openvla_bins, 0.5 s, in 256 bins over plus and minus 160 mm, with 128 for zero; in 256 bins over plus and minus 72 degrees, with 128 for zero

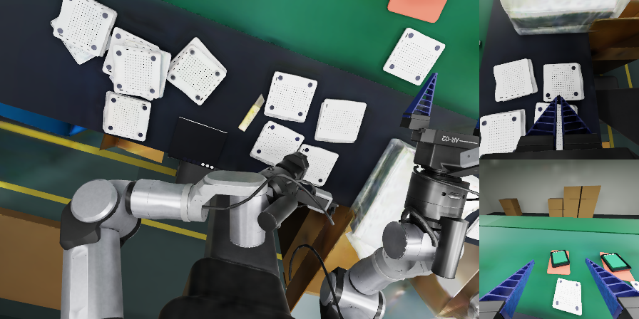R 377 -128 539, 15 -97 -20, 99 14 7, 103. L 156 20 803, 54 -21 81, -32 85 43, 10. Camera 767, 0 46 -89

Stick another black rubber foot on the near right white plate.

128 128 128 128 128 128 255 165 123 132 128 128 128 5
